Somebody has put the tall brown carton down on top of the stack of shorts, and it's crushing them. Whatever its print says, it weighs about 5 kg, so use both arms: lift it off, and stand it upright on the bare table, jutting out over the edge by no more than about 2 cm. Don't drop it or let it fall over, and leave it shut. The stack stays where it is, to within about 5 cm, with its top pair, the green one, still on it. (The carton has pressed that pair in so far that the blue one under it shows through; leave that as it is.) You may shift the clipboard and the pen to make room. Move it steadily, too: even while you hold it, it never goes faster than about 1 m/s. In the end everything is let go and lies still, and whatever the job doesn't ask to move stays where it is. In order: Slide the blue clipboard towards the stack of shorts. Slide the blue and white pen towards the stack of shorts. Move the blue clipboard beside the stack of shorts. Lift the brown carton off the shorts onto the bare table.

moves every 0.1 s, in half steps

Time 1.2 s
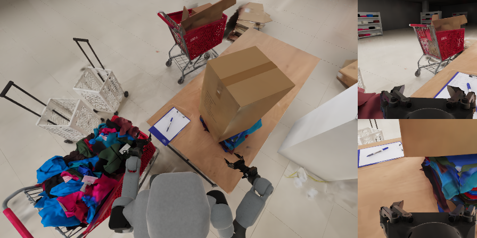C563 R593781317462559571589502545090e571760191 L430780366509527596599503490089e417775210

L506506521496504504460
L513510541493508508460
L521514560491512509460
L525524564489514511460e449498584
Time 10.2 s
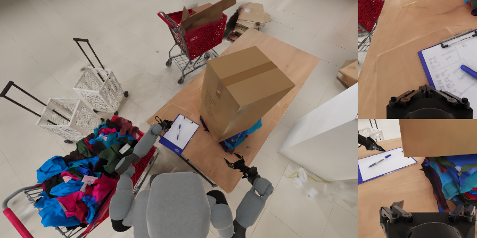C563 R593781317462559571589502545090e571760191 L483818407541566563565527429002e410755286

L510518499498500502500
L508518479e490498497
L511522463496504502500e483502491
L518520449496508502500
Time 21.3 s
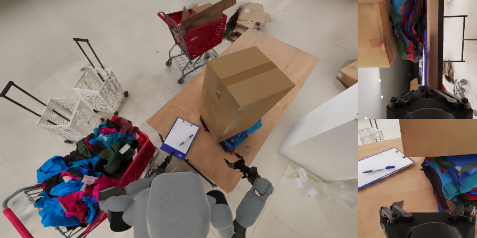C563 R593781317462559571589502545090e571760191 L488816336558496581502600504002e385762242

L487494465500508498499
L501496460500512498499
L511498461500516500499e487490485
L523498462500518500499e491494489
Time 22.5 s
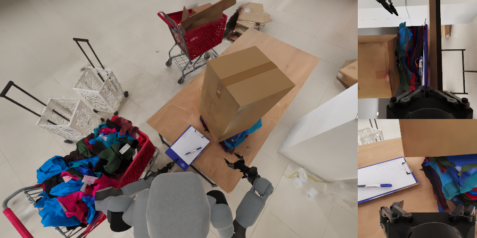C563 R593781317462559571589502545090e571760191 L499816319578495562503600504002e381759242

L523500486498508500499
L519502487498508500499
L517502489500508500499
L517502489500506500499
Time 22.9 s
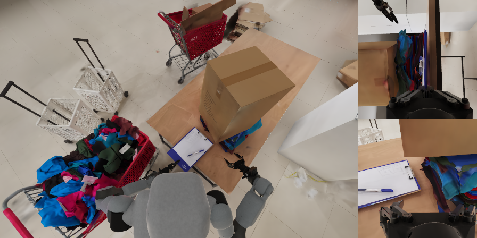C563 R593781317462559571589502545090e571760191 L503816317582496558503600504002e382759243

L511502493
L508506495498504502499
L508512495496504504499
L508510495
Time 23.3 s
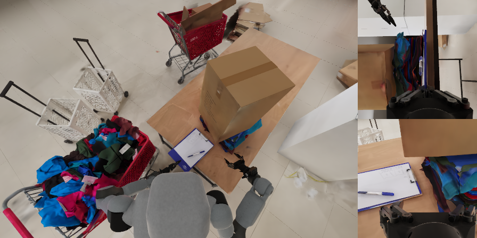C563 R593781317462559571589502545090e571760191 L504817316583497556502600502002e382759244

L504504494
L504500496
L502500498
L502500498
L502502498
L502500498
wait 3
R500478502502502496500 L500500498500502500540
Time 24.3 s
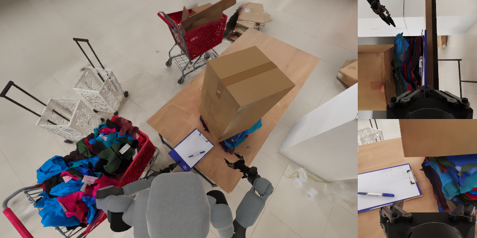C563 R593780317463559572589502545090e571760191 L504818315583498556501600502006e382759244

R500456506505504490500 L500500498500502500540
R501438510509506489500e512474473 L492504497500500500540
R503430512511508489500e517468467 L487508491498500502540
R504448504507504490500 L487510491498500502540
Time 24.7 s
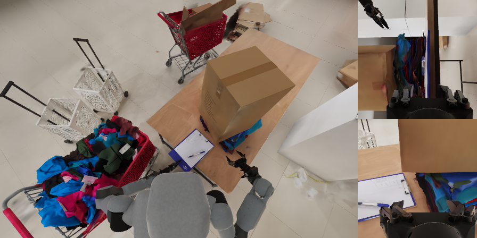C563 R594769319470556577591493541090e573757187 L504817315583497555502600502061e381759244

R505444508510504495500 L481508486498500502536
R513434515514508497500e507488489 L473506482498500502520
R517428519518510497500e507486487 L470508480498500502508
R519436516518508499500 L468500473498504502500
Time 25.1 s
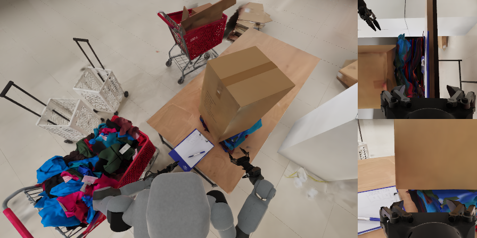C563 R596757322474550583593488536090e574755186 L500817313583497555502600502088e379757242

R523434520522508504500 L462496467496508502500
R524438522522510506500 L462492469496508502500
R532436525525510512500e495512514 L470462476494512500500
R538430529529510516500e499514518 L476432478492516499500
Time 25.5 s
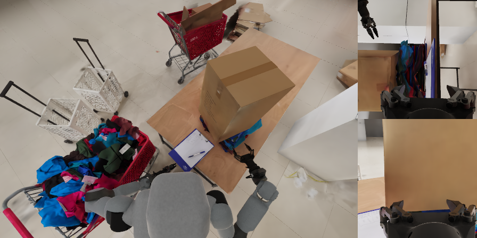C563 R601742327478532592596488527090e572759190 L493812306587500549502600498088e370748241

R544438528529510516500 L488406501490520499500
R542438531531508518500 L505394514486524497500
R538450525527506518500e496518528 L512400529490520495500
R532460521523506516500e503508514 L511420533492518495500
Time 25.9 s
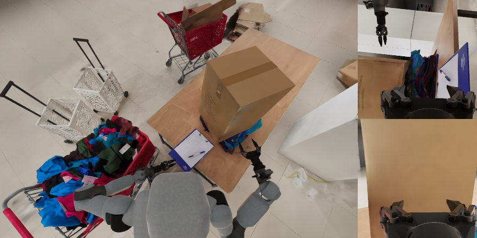C563 R608731332480512597598494521090e571764196 L493795308593501537503599489088e362738244

R529472520519504514500 L514434531490516495500
R517484513511502507500 L504460526496508498500e497492508
R517480513511502509500 L506462525494510498500
R521472516517502511500e507504511 L510456529488514497500
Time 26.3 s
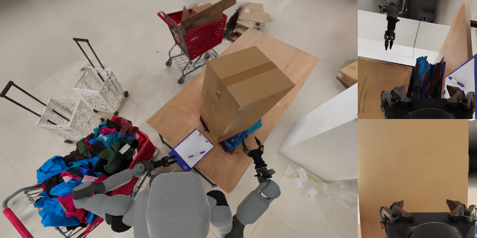C563 R613726335482499598598500518090e570766200 L496783313597500526505598481088e362735247

R527468520521502514500e507504515 L513436543490514493500
R517488513509502509500 L508460527494508496500
R517484513511502509500 L508466529492508497500
R521474516517500513500 L509460535486512495500
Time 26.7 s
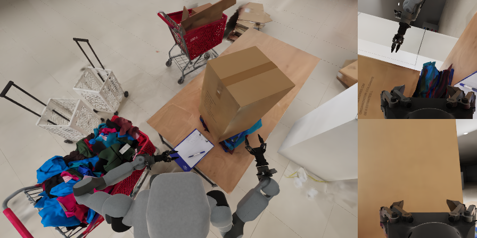C563 R617721338483487598598506518090e571767203 L499773319598497518508596473088e363734253

R529472520519502516500e504512530 L512442549489512491500
R519482514511502509500e507504515 L505470535494508496500
R515484513511500509500 L505470535492506495500
R521476516517500511500 L509462541484508495500
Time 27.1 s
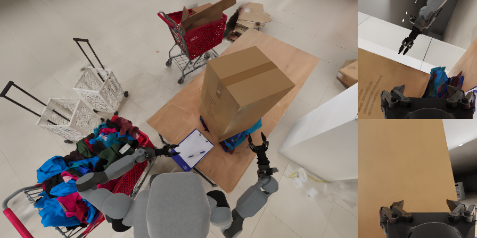C563 R622717341486476596598512517090e571769208 L502764326599493511511593465088e365734260

R527472520519500514500 L512448549485510493500
R517482515511500509500 L505470533492506495500e509484541
R517480515513500509500 L505472533490506495500e509482541
R523474516517500511500 L509466539483508493500
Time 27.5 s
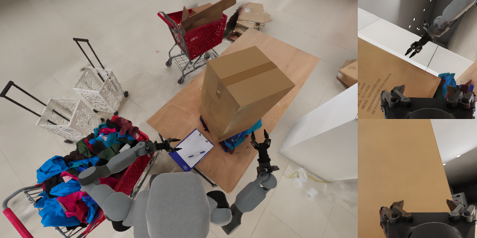C563 R625713343488467594597516518090e571771214 L504756331599488507513589457088e367732267

R527472520519500516500 L512450551483508491500
R517480513513500509500 L505476535488504497500
R517480515513498509500e506504527 L507476535488502497500
R523476518517498511500e509504533 L511466541480502494500
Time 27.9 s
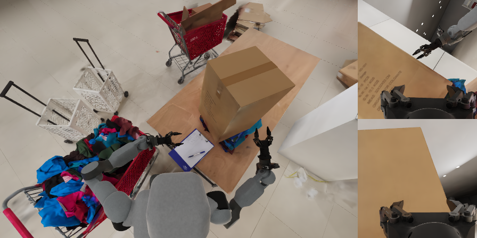C563 R629709346491456589595522521090e571773221 L506747339598483505517583447088e371730275

R526472522519498514500 L514450549479504492500
R517482515511500509500 L505474533488504497500
R517478513513498509500 L505474535486502497500
R521472516517498511500 L506462547479502492500e518490527
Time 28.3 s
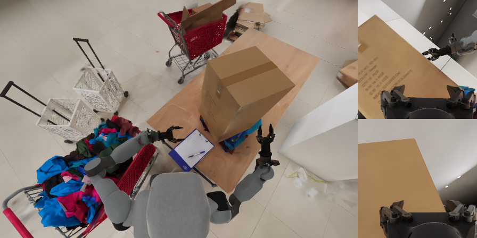C563 R634704349494445583593528525090e572774229 L509737347597478505519573434088e374729281

R526470522521498514500 L512450555479502492500
R517478515513498507500 L507476535486500497500
R517478517513496507500 L507476535486500499500
R523468518517496509500 L511466545478502498500e521512516
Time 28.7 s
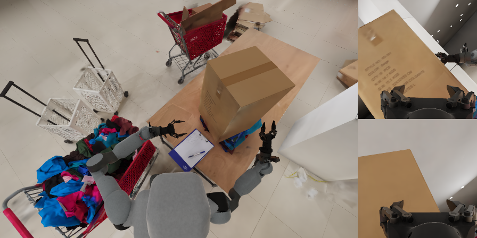C563 R638700352497436576590531530090e573774238 L512729354597475506521562425088e378727286

R526464524519494512500 L512450555476502498500e529516518
R517474515513496507500 L503468538484498497500
R521464520517494507500 L506460549480498496500
R528448526523490510500 L515440569466500497500
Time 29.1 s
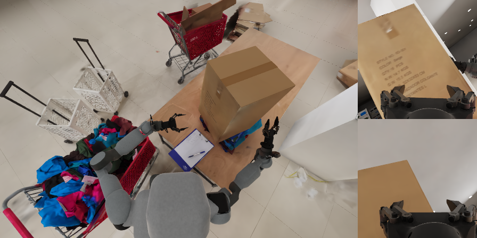C563 R642693356498426568587532538090e575772248 L515720363596474510521547415088e383728291

R526432532524484504500 L520418582464500499500e539486541
R520428530522482498500 L518418584464500499500e541486541
R514440523514486495500 L512428571470500498500
R507454517509490493500 L509442563478498500500
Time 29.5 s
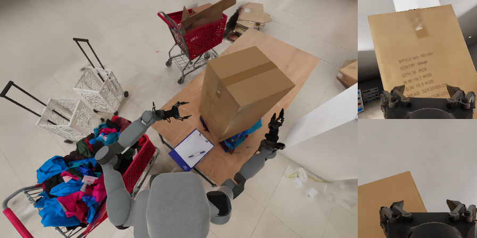C563 R645682361490419557582526551090e584766260 L519705377596477515521525406088e390723299

R501464510505490490500 L507450559480498502500
R501478508502494494500 L503468536488500501500
R500480506500496494500 L503464536490500501500
R494480506501494492500 L506462547484500503500
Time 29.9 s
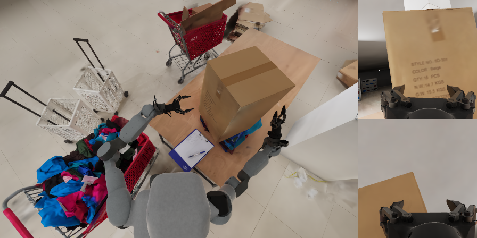C563 R645678362484418555581521555090e589762263 L522697385597480517520515403088e395719304

R496474504501492490500 L510442555484500501500
R498482504500496494500 L503464538490498501500
R498486504500496494500 L503466538
R494488504501496492500 L509458545e542480523
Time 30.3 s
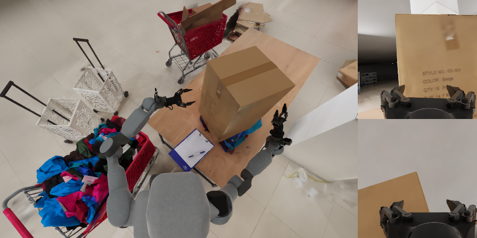C563 R644675362477419554579517558090e593758265 L524689392597482518520509402088e401713308

R496484504499496492500 L514442551e554470530
R498488502498496494500 L503464538
R498490502 L503468534
R498492502500498496500 L509468533
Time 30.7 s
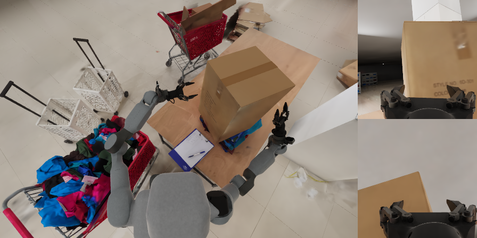C563 R643673363474420554579514560090e595756265 L526682398597482518520509403088e408709312

R496492502500496494500e521486492 L514460529
R498492502498498494500e523484488 L506468529
R498496502 L500482522
R498496502 L505486512
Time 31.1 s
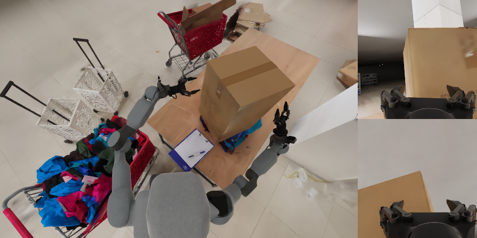C563 R643671363470421554578512561090e599754264 L530675402597482518520510403088e414704315

R496496502500498498500 L507490509
R496496500 L510488507
R500496500 L505490508
R500496500e513492491 L503492508
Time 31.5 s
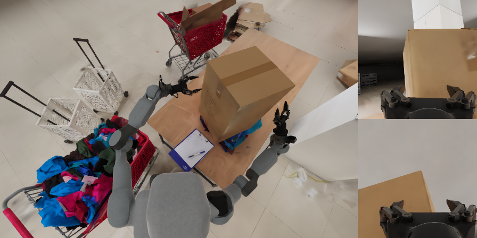C563 R642671363470421553578511562090e599753264 L532673403597482518520510402088e416702316

R500496500500498498500e515490489 L503492508
R498500504 L503492508e504482502
R500498502 L502492506e502480502
R498496500 L502498506
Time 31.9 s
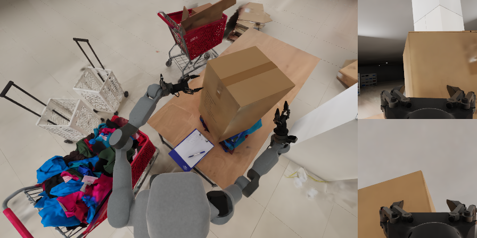C563 R642670363468421553578511562090e601752263 L534671403597482518520509402088e417700316

L499500508
L498502506
L496502504
L496502504
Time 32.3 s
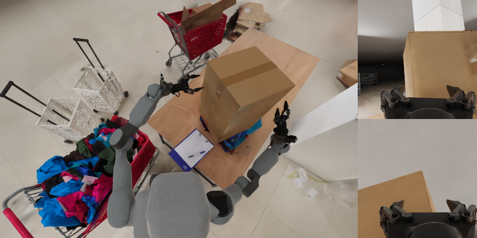C563 R642670363468421553578511562090e601752263 L534671403597482518520509402088e418699316

L496502504
L496502506
L496502504
L498502502
